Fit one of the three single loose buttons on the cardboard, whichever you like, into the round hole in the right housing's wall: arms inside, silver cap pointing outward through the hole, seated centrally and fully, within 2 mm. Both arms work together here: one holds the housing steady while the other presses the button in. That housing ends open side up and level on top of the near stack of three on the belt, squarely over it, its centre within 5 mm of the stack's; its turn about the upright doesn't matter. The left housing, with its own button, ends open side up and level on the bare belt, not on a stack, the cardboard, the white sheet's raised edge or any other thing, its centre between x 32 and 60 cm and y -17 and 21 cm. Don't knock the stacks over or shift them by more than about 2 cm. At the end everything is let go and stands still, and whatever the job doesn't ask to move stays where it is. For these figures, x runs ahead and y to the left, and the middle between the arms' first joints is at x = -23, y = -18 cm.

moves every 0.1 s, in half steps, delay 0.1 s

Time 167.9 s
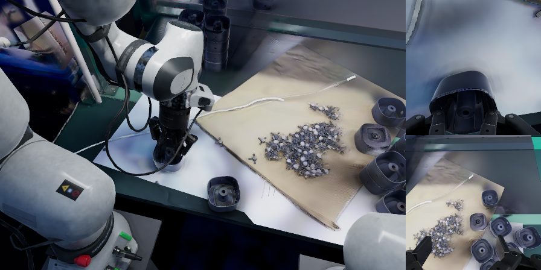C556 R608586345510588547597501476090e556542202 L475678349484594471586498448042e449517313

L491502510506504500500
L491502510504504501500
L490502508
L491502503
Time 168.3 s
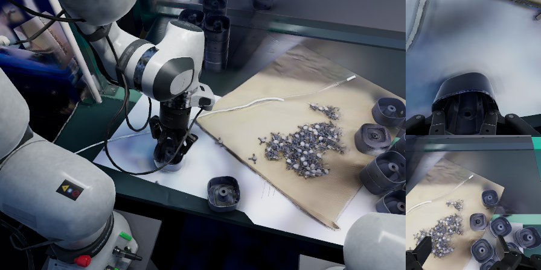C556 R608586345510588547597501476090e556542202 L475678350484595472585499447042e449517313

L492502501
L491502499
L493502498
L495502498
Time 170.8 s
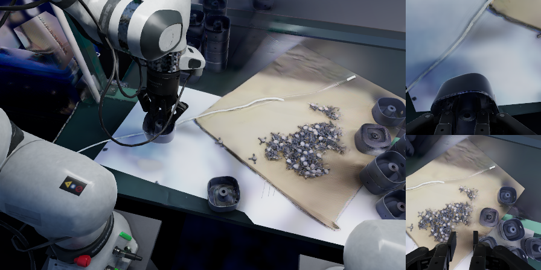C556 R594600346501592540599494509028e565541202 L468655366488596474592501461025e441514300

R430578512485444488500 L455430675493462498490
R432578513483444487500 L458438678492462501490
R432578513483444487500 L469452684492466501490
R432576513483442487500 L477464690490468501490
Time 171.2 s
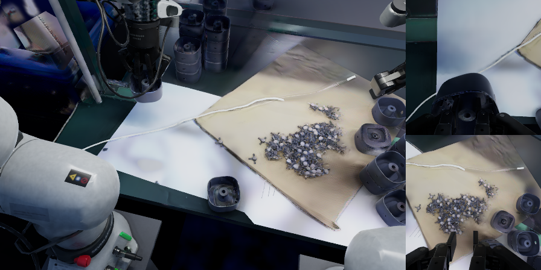C556 R583612347497595532592491537028e573536206 L459643390495596473598500479025e441516309

R433576515483442489500 L496484696490476501490
R433578515483444489500 L513500701489484500490
R433578515483444489500 L522514704489490500490
R433580515483444487500 L525520707490492497490
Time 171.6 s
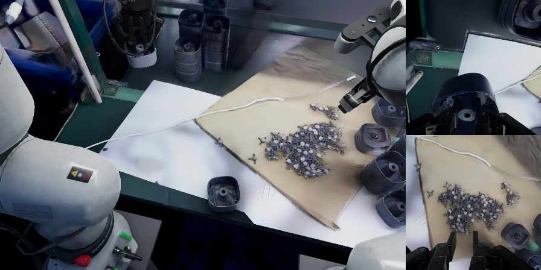C556 R570624348494597521575491565028e580527218 L456639420495596473599502488025e444524331

R432580513485444486500 L515524707490494497490
R433578515485444486500 L506522705490496497490
R434576517483442487500 L502554675492498494490
R433576519483442487500 L504586645494500494490
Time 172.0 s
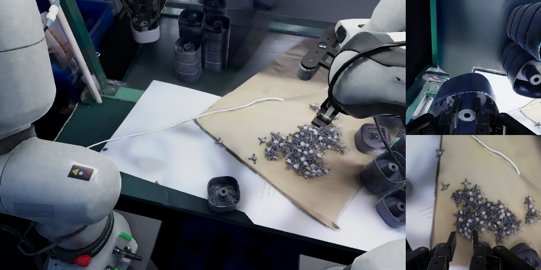C556 R561635347494599513557492582028e583521231 L455640443494596471600503491025e446536349

R430580524483442487500 L511624593494500494490
R429586527485444486500 L518644553494502494490
R429594527485446486500 L524646526494502494490
R429600527487448488500 L525640517495502493490
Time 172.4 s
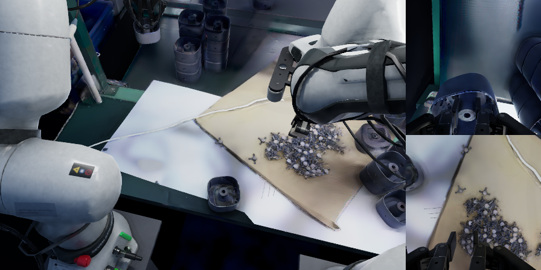C556 R548649349497600504528497596028e579516253 L453662453494595469600503491025e447552363

R437598526492454490500 L524616515497502492490
R443594526495462493500 L524596515499502492490
R453580523496470495500 L524570515499500492490
R460566520497476497500 L524552513499500492490
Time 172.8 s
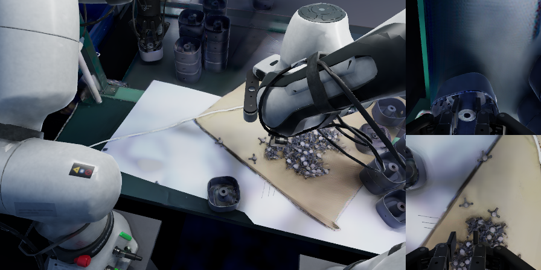C556 R541661351500600501512499599028e573515269 L453675453494595469599503490025e448558367

R468546517499484498500 L524540513499500492490
R474532516500488500500 L524536513499500492490
R481516511500492500500 L524528513499500492490
R488506508 L522522514499500492490
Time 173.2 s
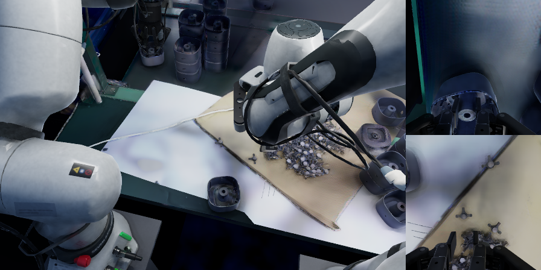C556 R538668352501600500505500600028e568516278 L453679453494595469600503491025e448560368

R489500506 L521518512499500492490
R491498505 L521516512497500492490
R491498503 L521516512497500492490
R491498503 L522516509497500492490
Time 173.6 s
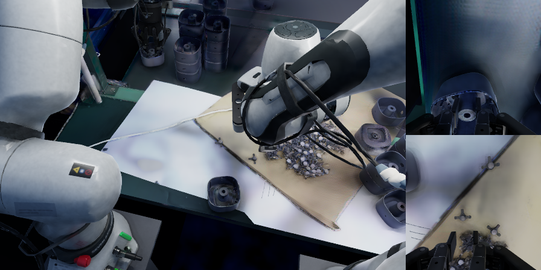C556 R538668353501600500504500600028e567516279 L454679454495595469600502491025e448561368

R492498503 L517514507498502494490
R494498502 L512510504
L507504502
L504504499
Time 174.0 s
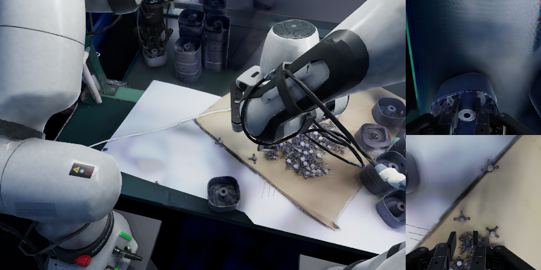C556 R537668353501600500503500600028e567516279 L456681455497595469600500490025e448563369

L503504497
L503504497
L503504497
R499508496 L503504497500500500514
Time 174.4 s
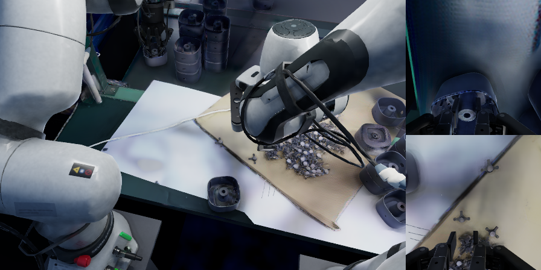C556 R537668353501600500503500600028e567516279 L456681455497595469599500490025e448564369

R497514497 L503502497500500500513
R495530493500498500500 L501504497500500500513
R492544490 L501502497500500500508
R494552487500496500500 L496486501
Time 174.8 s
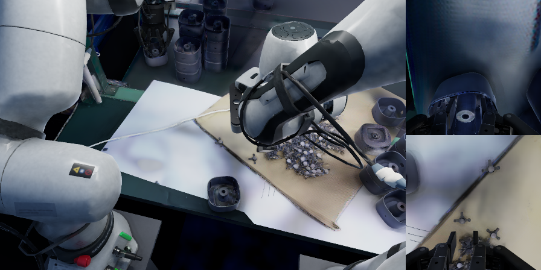C556 R536670353501600500503500600028e566517281 L457682454498595468599499490038e448564370

R495556485 L495470504
R497550486500496500500 L495438504
R499540490 L494410502
R499532492 L494366500
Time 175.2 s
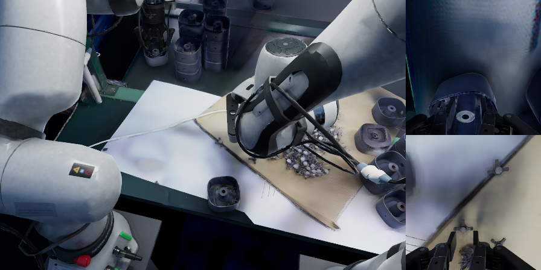C556 R535678351501600500501500600028e562519287 L457679456498595469599499490038e448563369

R500526494 L492334496
R499522496 L495316485
R499518498 L495312474
R499512498 L507342436
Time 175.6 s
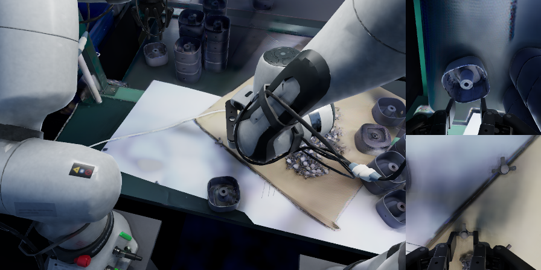C556 R535682351501600500501500600028e561521291 L458653456499595469599498490038e448552363

R500506500 L518376400
L523422378
R500504500 L525452364498498505500
L515472385500496506500
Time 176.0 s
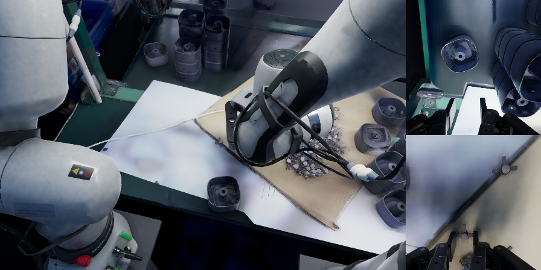C556 R535682351501600500501500600028e560521291 L462641446499595468599497488038e448542355

L506482407500494506500
R499504498 L497488436502494506500
R501504497 L490490459501496504500
R501504497 L489490474503496503500
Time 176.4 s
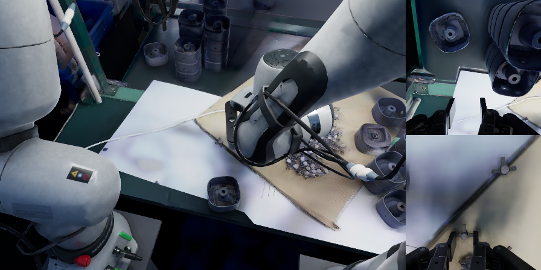C556 R535682351501600500501500600028e560521291 L465640436498595467599498488038e449535348

R501504497 L490490482504496505500
R501504497 L488488485504496505500
R501504497 L490488484501496504500
R501504497 L490488484
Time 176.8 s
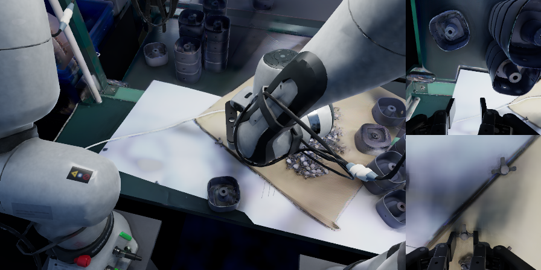C556 R535682351501600500501500600028e560521291 L464640435499595468599498489038e448534347

R501504497 L490490489
R501502497 L492494494
R501502497 L491498499
R503504497 L494502502
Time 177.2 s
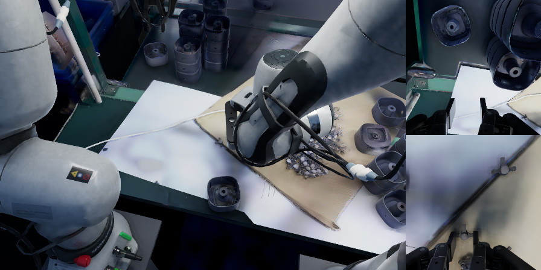C556 R535682351501600500501500600028e560521291 L464638433498595468600499490038e448532345

R503502497 L495504504
R503502497 L498504505
R503504497 L499504504
R503504497 L499504504
